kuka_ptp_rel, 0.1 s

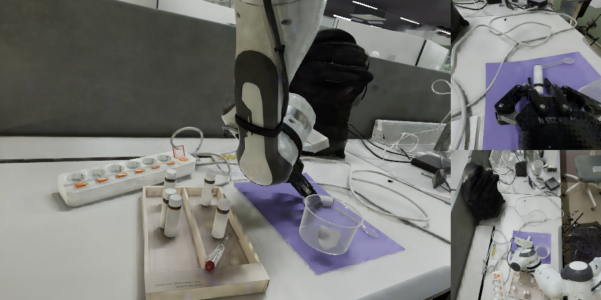R joints 40 62 -44 -116 -12 148 -57, 507 -213 16, -17 -75 -64, -97 23 -1, 39. Camera 78 330 350, 80 -48 -36, -45 -88 18

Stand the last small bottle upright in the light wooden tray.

PTP_REL {A1 0.06, A2 -0.08, A3 -0.07, A4 -0.08, A5 0.00, A6 -0.02, A7 -0.05}
GRIP(38.3)
